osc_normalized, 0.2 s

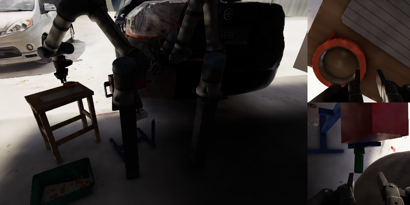R 368 24 637, 34 38 -86, 81 34 47, 36. L 516 706 559, 1 1 -100, -91 41 -1, 26. Camera -888 276 1096, 85 -18 -49, -20 -98 0

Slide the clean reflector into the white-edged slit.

[0.000, 0.000, 0.000, 0.000, 0.000, 0.000, 0.18, -0.072, -0.014, 0.004, 0.006, -0.021, 0.305, 0.41]
